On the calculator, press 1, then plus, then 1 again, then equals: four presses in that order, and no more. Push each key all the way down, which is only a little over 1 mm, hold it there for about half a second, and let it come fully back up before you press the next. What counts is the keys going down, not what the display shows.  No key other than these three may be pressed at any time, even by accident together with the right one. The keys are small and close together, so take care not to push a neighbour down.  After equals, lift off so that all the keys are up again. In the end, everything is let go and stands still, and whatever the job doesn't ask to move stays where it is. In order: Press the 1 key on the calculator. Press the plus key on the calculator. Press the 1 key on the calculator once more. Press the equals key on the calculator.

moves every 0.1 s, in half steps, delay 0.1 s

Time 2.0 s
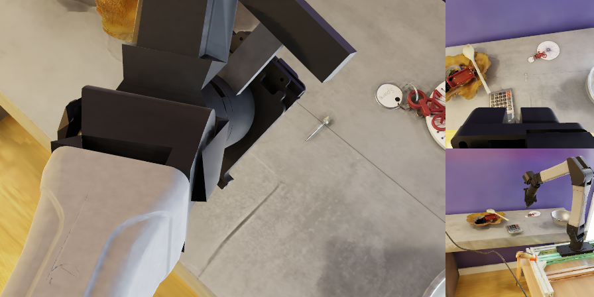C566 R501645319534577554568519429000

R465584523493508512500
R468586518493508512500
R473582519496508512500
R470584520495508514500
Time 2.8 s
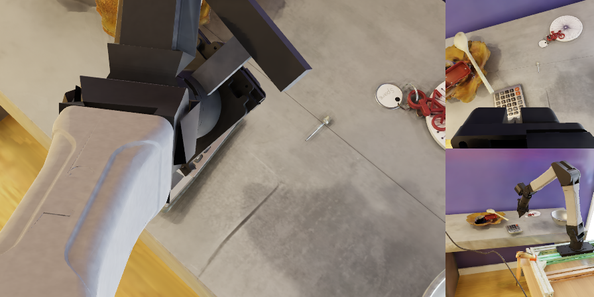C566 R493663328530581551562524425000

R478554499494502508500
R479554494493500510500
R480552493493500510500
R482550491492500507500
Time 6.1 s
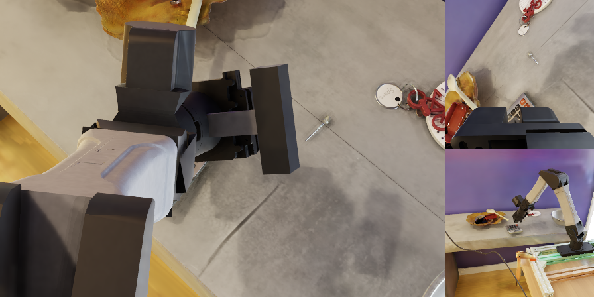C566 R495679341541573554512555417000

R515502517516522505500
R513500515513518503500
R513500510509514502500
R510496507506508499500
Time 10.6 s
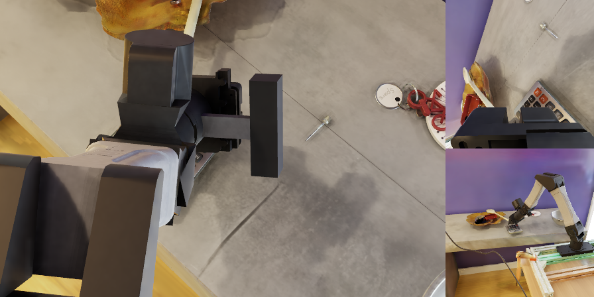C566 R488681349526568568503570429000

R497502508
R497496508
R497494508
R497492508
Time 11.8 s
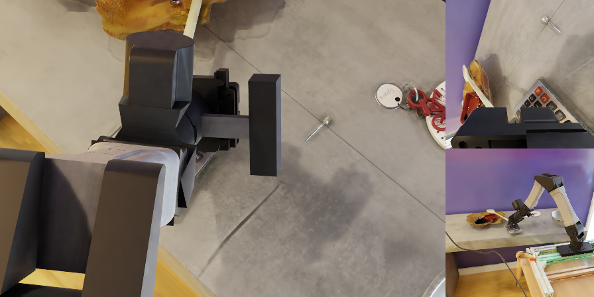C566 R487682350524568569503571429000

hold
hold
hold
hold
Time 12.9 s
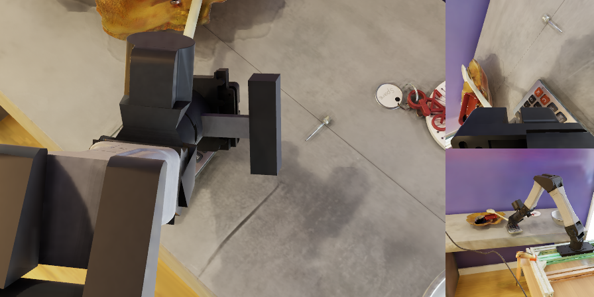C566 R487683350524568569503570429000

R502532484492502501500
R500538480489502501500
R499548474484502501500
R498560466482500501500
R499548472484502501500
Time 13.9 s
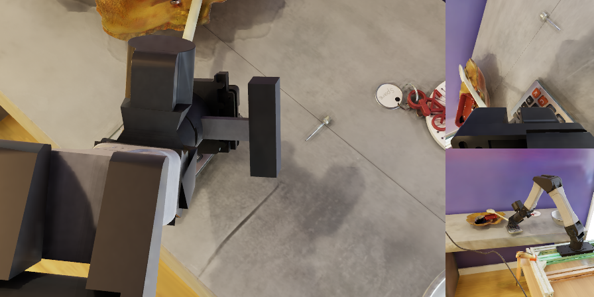C566 R487684351524568569503570429000

R501438488498502499500
R499432472490502500500
R516430469489508494500
R532432474493516487500
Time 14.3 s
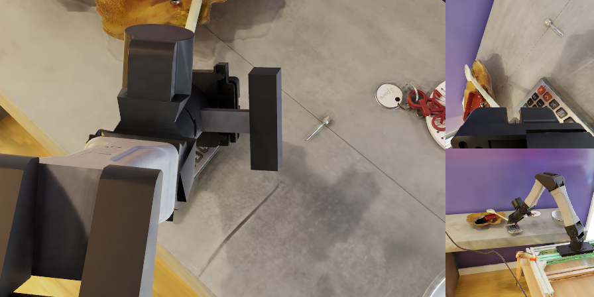C566 R487678350524569568503570429000

R550458478490522480500
R560482481489528474500
R549490482490522480500
R539500482491520483500
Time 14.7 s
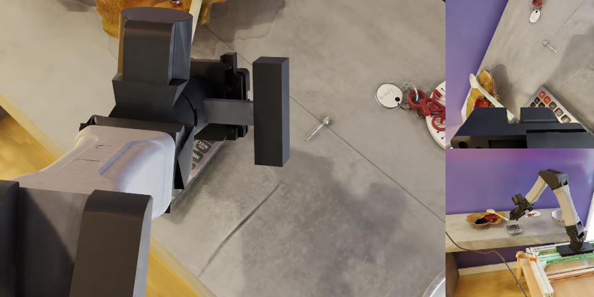C566 R492674348535569564503567426000

R533508483491516485500
R531514483491514488500
R523520483492510491500
R515524481492508494500
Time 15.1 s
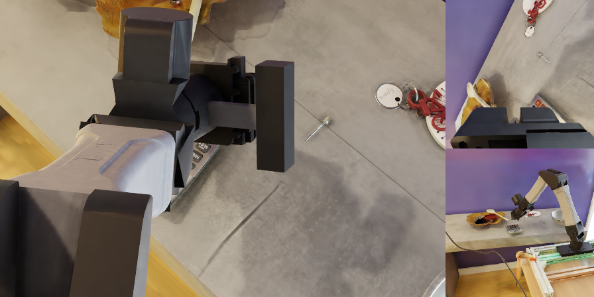C566 R496674347543568560502566424000

R509524482492506497500
R506524482492504497500
R505526481492504497500
R504528478492504497500
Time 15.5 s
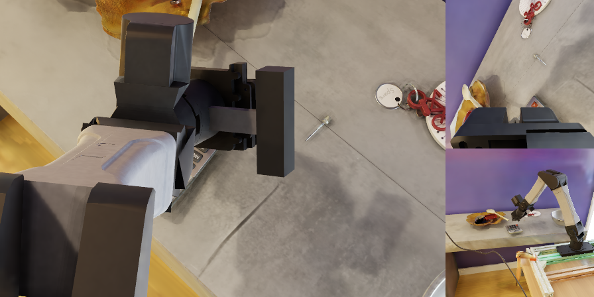C566 R497676346544568558502564423000

R506524479494504498500
R506518482
R505514484
R505512484
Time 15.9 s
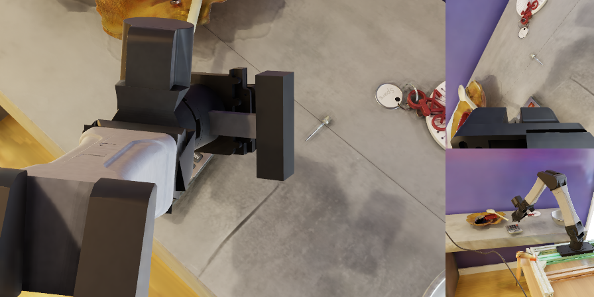C566 R497678345545569557502563422000

R505512484
R505512484
R503510487
R502504491
hold
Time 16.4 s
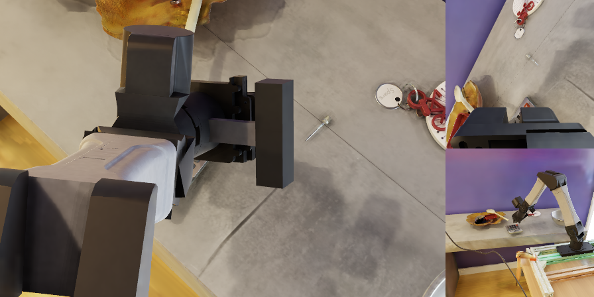C566 R497680344545570555502561421000

hold
hold
R500496503
R500496503
R500496503
R499496502
R499496502
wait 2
R498504499499500502500
R500510497
R498518493494500501500
R497528490493498502500
R497538488490498503500
R497546485489498501500
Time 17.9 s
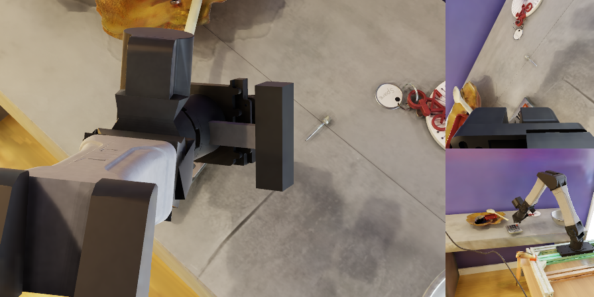C566 R497680343546570555502561421000

R493550482486498502500
R495548481486498502500
R496546479486498502500
R495550476486498502500
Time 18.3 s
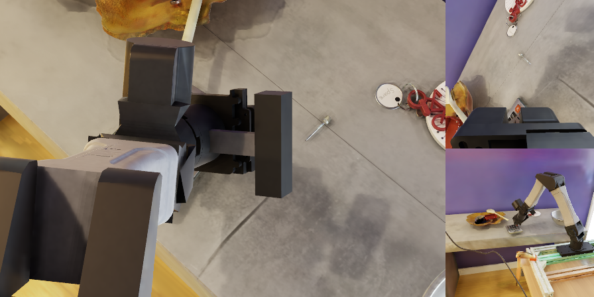C566 R497684342546572552501559419000

R496540482489498501500
R495532486490498503500
R497490500500498500500
R499448514511498499500
R500426520516498499500
R502408524521498499500
R492424524519496502500
R483454519512492507500
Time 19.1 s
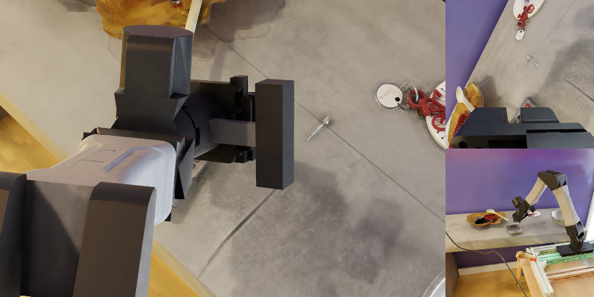C566 R498677344546568557502564423000

R473496515507488510500
R467516513502486514500
R473518512501486511500
R476528512501488511500
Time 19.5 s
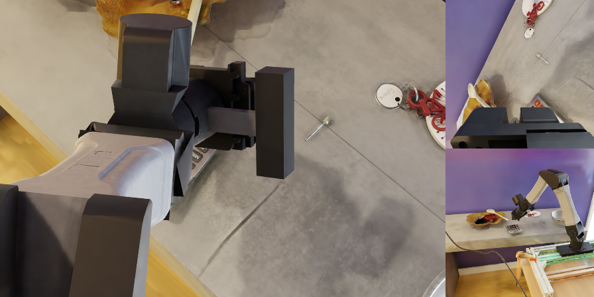C566 R496674346542567562502567426000

R480534513503490510500
R480530513502490507500
R485526513504492505500
R491520515505494504500
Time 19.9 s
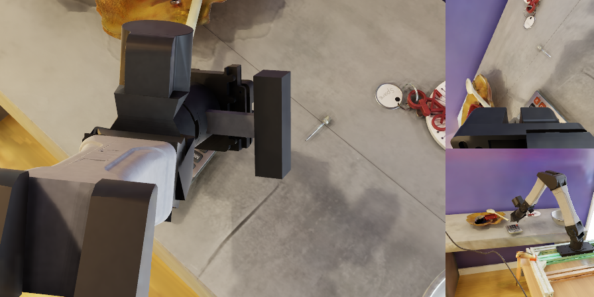C566 R493677348538567564503568427000

R493518515506496502500
R493522510
R492524507
R495522504
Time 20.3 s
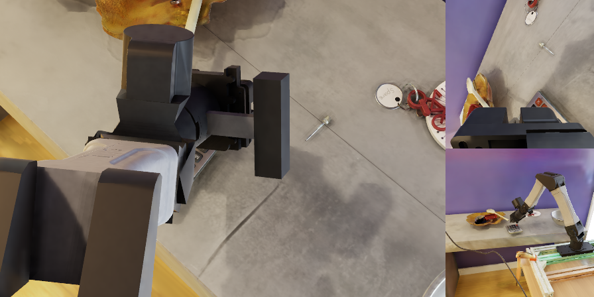C566 R493679350537565566503570429000

R494522501
R494518498
R494516498
R494516498
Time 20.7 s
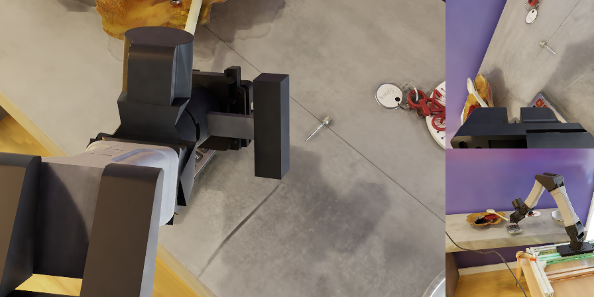C566 R493680350537564567503571430000

R495516496496496502500
R495516496496496502500
R495510496
R496504499
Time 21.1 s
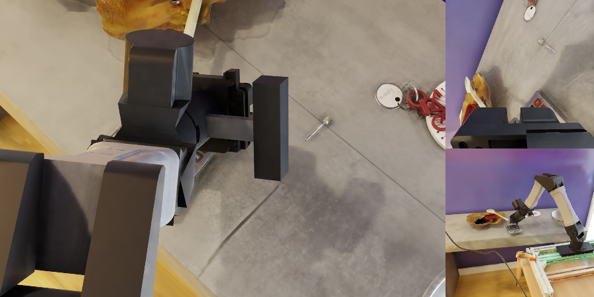C566 R493681350536565566503570429000

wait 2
R501504498
R502508497497500500500
R502514494496500499500
R500520493
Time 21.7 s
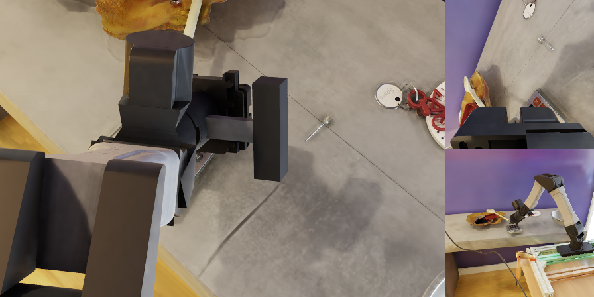C566 R492682350535566566503570429000

R499524492493500500500
R500526490493500500500
R500530487490500500500
R499536482487500500500
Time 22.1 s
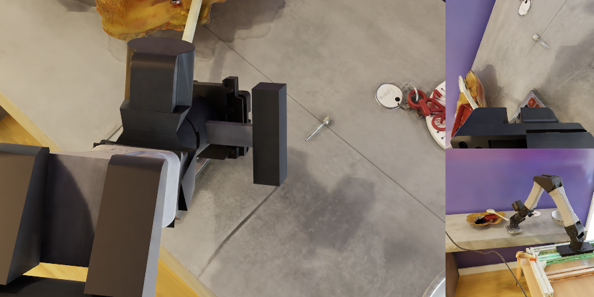C566 R492685349535567565503569427000

R499548474484500501500
R499558469479500501500
R498546476484500501500
R499536482487500500500
R501492498498500499500
R503452512510500497500
R501450511508500499500
R503448510507500498500
R501436498501500498500
R499426484496500499500
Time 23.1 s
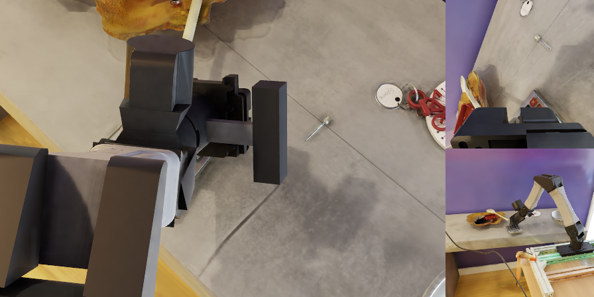C566 R492683349535567566503569428000

R499400469493500500500
R497380458490500500500
R495380441487500500530
R493390427482500501530
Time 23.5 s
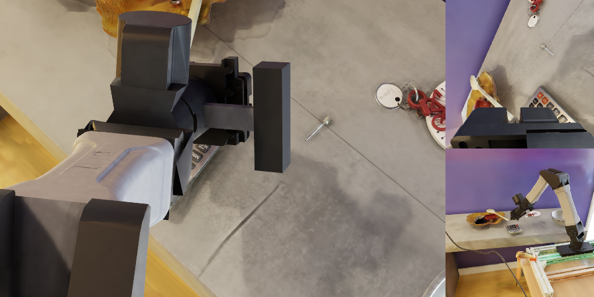C566 R492670346535568564503568427002

R492420426482500501540
R493446427479500501540
R496474446484500501537
R498488463487500500517
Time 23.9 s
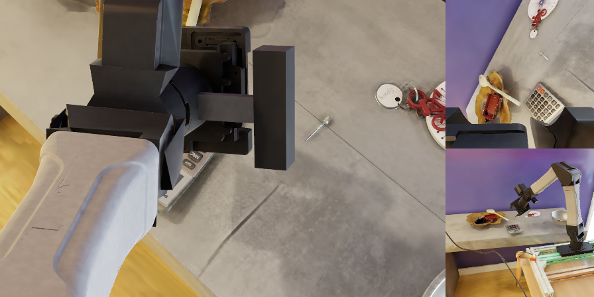C566 R491656339535571561502564424064

R498492476493500500500
R501490483
R500486487
R500484490
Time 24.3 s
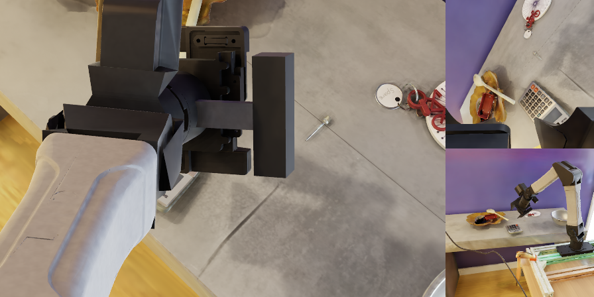C566 R491657336534574558502561421072

R500484493
R501486496
R501492498
hold
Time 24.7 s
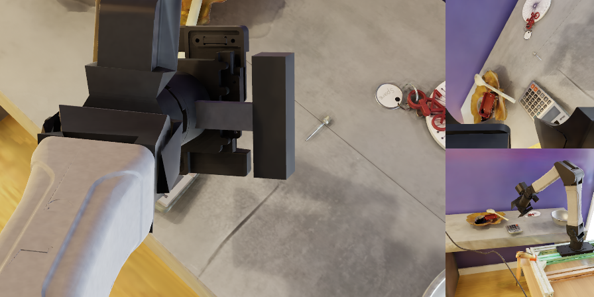C566 R491655335534574558502561421072

hold
hold
hold
hold
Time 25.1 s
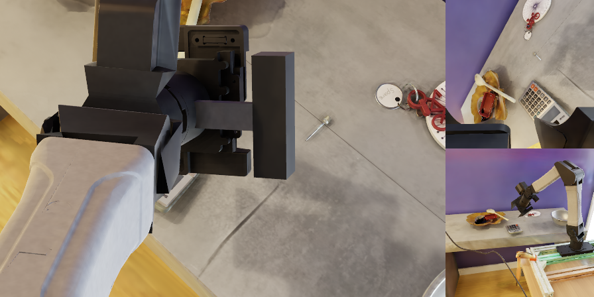C566 R491655335534574558502561421072

hold
hold
hold
hold
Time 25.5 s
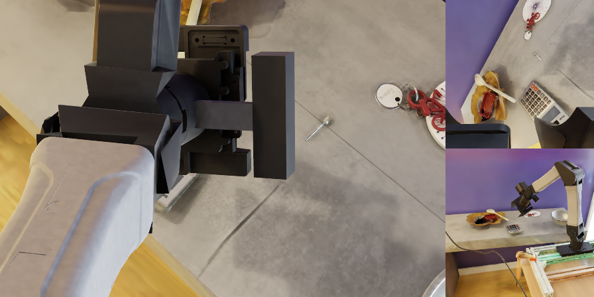C566 R491655335534574558502561421072

hold
hold
hold
hold
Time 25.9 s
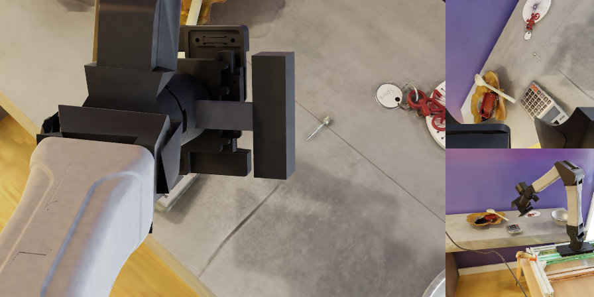C566 R491655335535574558502561421072

done
